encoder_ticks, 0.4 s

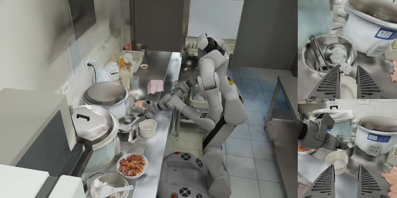R joints -118 -64 -7 -155 33 -14 -35, 273 -94 222, 74 35 -58, 43 -90 1, 74. L joints 70 7 26 -129 -35 52 40, 447 9 137, 69 -18 -70, -7 -98 19, 51. Camera 134 1563 1402, 12 -82 -56, -99 -15 0
703,1324,1968,290,2418,1890,1654,74,2848,2130,2340,586,1646,2645,2499,51

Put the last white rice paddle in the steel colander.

703,1324,1968,290,2418,1890,1654,74,2846,2127,2340,586,1647,2645,2502,34
